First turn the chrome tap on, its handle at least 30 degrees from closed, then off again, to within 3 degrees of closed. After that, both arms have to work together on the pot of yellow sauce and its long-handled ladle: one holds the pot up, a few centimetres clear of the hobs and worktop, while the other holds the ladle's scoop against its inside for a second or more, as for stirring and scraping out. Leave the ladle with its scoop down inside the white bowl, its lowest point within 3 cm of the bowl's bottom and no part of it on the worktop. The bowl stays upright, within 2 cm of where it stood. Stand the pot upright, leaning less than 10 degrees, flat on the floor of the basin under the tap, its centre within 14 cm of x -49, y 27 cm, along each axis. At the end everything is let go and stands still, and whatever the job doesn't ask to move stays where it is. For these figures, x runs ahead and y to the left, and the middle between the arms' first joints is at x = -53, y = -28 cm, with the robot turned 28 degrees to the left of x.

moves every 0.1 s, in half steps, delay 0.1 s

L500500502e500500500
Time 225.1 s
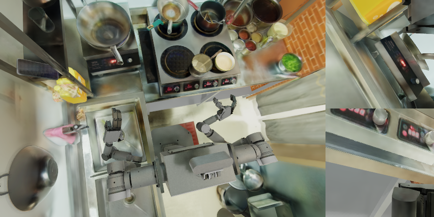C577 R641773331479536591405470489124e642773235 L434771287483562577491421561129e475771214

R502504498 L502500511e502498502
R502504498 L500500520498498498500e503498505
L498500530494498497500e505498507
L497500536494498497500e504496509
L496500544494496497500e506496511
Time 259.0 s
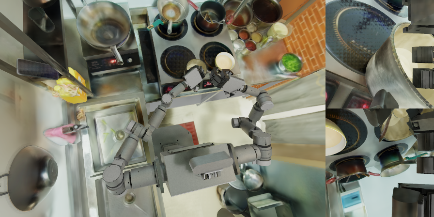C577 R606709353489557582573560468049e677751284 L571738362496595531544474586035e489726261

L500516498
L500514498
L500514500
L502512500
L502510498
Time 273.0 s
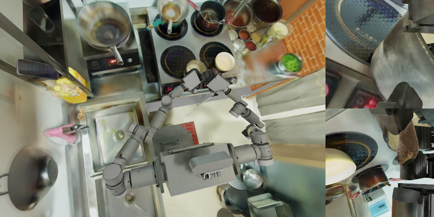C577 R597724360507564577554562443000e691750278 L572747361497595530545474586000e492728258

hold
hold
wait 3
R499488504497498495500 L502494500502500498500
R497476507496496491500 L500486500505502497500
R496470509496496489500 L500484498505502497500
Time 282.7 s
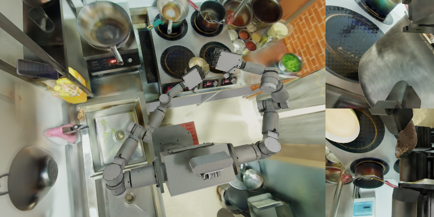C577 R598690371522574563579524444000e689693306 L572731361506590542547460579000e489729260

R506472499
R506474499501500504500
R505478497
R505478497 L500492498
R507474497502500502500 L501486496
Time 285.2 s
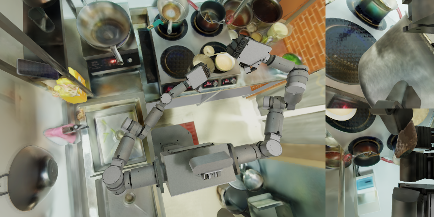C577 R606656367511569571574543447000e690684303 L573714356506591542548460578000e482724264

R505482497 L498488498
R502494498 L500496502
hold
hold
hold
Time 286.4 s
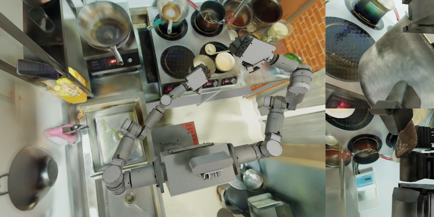C577 R607653366510569572573545448000e690683303 L574714352511589544547456577000e482730261

L501512472505502487500e513552464
L495512471503502482500e514556456
L485512471504498480500e516560448
L475512471504494480500e518562438
L462512474506490479500e521558431
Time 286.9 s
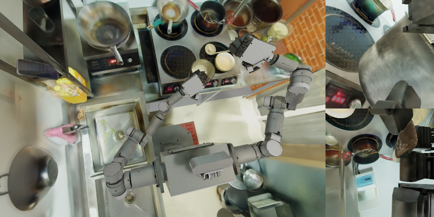C577 R607653366510569572573545448000e690683303 L571717345523584549539446574000e486744249

L445514479508486479500e523556423
L428520480504482478500e524552415
L414524484506474481500e525544409
L397532485505468483500e527538403
L384540480503464486500e528528397
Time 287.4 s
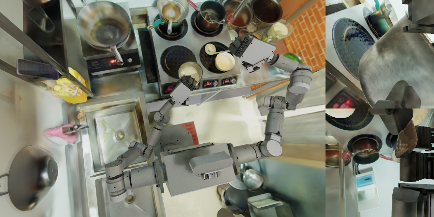C577 R607653366510569572573545448000e690683303 L551721341525575561513435575000e492756227

L369550473500460490500e528520393
L358558465499456494500e528510393
L350562455498452500500e528498393
L348564445495452505500e528488397
L348564432492452511500e527480401
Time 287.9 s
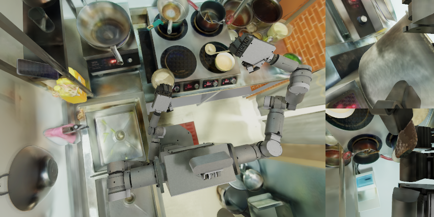C577 R607653366510569572573545448000e690683303 L512735331498575567480435573000e499757200

L351560419491452515500e527470403
L354554409490454519500e525464409
L364544403488456522500e522458417
L375532399487458524500e520454424
L387524397487462526500e519452432
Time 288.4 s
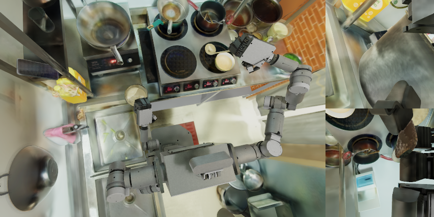C577 R607653366510569572573545448000e690683303 L474747307458575550462435566000e505749178

L399514399485466526500e516450440
L412504406485470526500e514452448
L426494417487474526500e512454458
L440490428489478524500e511458465
L453488438490482520500e509464473
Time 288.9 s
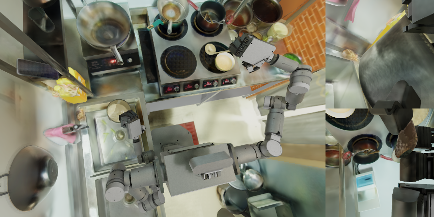C577 R607653366510569572573545448000e690683303 L452747284430566527461433563000e509737165

L464488452491488517500e506470479
L476490467494492511500e505478485
L487492481497496507500e503486493
L497496493e501494496
hold
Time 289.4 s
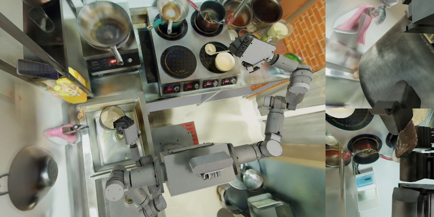C577 R607653366510569572573545448000e690683303 L446745276423561519462432563000e510732162

hold
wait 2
L500504502e502502502
L500520508498502500500e502510511
L501540515496504501500e501522518
L498560520494506501500e499532528
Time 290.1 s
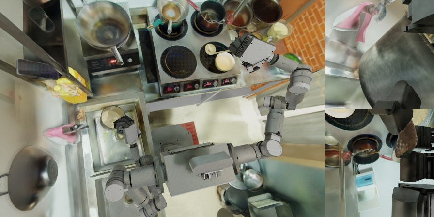C577 R607653366510569572573545448000e690683303 L447750277423561519463433565000e510735164

L490576522494506499500e499542538
L477592522493506497500e497548548
L468602520491504494500e495550556
L455608514489500492500e494548564
L446612506488498486500e493548570
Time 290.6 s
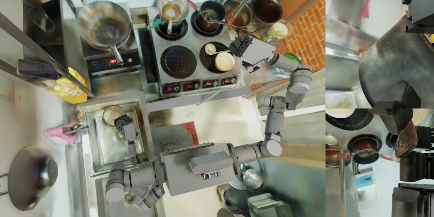C577 R607653366510569572573545448000e690683303 L440776282428567517462441572000e509746177

L438614496490494480500e490544573
L437608488492492476500e488540575
L438600482495488475500e486534575
L445592477497486471500e484528572
L455580477502486470500e485522568
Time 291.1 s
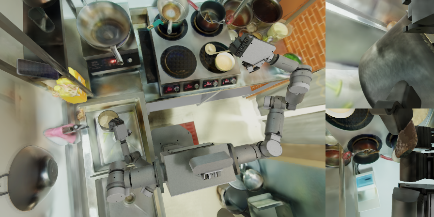C577 R607653366510569572573545448000e690683303 L424805278445584506444458571000e506756195

L466568477504486470500e486516563
L477558479505486472500e488510555
L485544483504488476500e490506543
L492530490505492483500e492504531
L497516495504494491500e496502520
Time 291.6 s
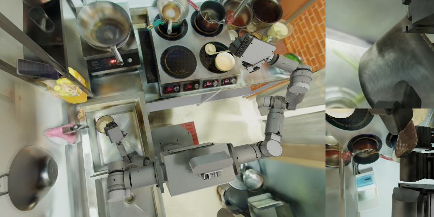C577 R607653366510569572573545448000e690683303 L419818273464593504429470563000e503759207

L500504500e500500508
hold
hold
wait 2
R502504502e500508502
R510516510499498504500e501526504
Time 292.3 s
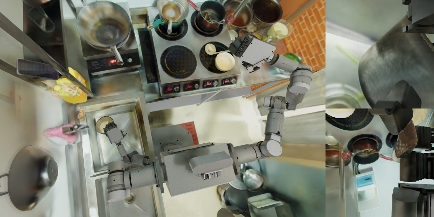C577 R607653366510568572573545448000e690686303 L419820272467594505427471561000e503759209

R521532520500498508500e503550505
R535552531500498510500e506574503
R548568536500500510500e504590499
R564584541500504512500e506604489
R578594541502508513500e508612477
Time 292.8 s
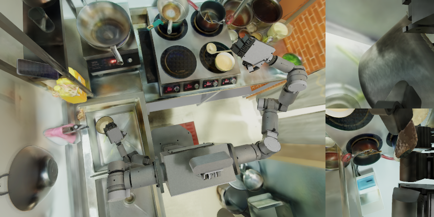C577 R618666375503567574568553449000e692704301 L419820272467594505427471561000e503759209

R593606536502512511500e509614465
R603614528503516507500e509612453
R606614518503518505500e509602443
R606608508504518501500e510590437
R600598497502518498500e510574437
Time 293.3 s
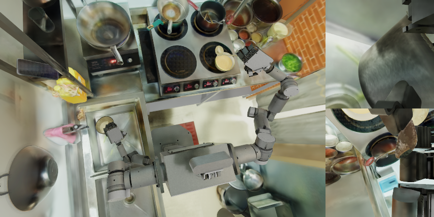C577 R642691381509564576558558443000e694728292 L419820272467594505427471561000e503759209

R585584490503518496500e509558443
R565562490503514496500e507542454
R538536493500508498500e503522474
R513512496e501506492
hold
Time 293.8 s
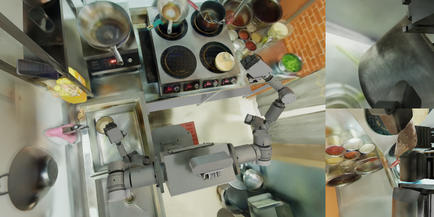C577 R659708379520563575553558438000e695741280 L419820272467594505427471561000e502759209

hold
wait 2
R500512500 L500512500
R500524500 L500524500
R500520500 L500518500e489510473
R500518500 L500514500498500498500e490508466
